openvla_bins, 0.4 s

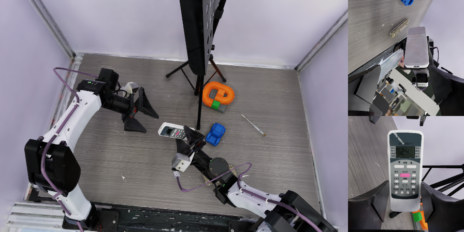R 27 67 771, -71 -64 29, 44 -73 -52, 54. L -89 21 762, 82 30 48, 56 -59 -58, 87. Camera 892, 1 -40 -92

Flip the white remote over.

127 128 128 129 128 128 40 133 124 126 111 137 123 255
